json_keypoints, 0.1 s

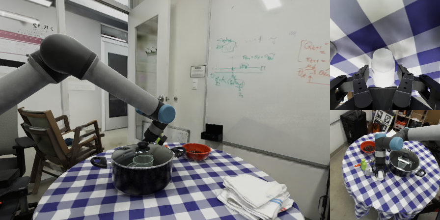R 651 250 27, -42 37 -83, -68 -74 1, 52. Camera 348 -548 369, 50 86 -12, 87 -50 2
{"arm": {"points": [701.0, 204.8, 126.7, 675.1, 276.2, 27.1, 626.5, 223.3, 27.8]}}

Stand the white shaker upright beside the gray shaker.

{"arm": {"points": [701.6, 203.7, 125.6, 674.2, 273.8, 26.2, 628.2, 224.0, 26.9]}}
